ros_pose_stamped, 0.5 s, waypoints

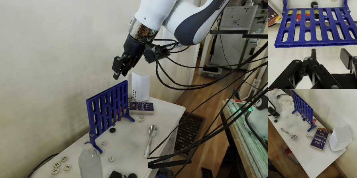R 562 99 325, 49 -10 -86, 22 98 2, 50. Camera 326 569 503, 32 -85 -42, -93 -36 1
pose: {position: {x: 0.5622, y: 0.0992, z: 0.3254}, orientation: {x: 0.107, y: 0.960, z: -0.021, w: 0.259}}
gripper: {position: 0.0500}

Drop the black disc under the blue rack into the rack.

pose: {position: {x: 0.5533, y: 0.0942, z: 0.3324}, orientation: {x: 0.097, y: 0.961, z: -0.026, w: 0.257}}
gripper: {position: 0.0502}
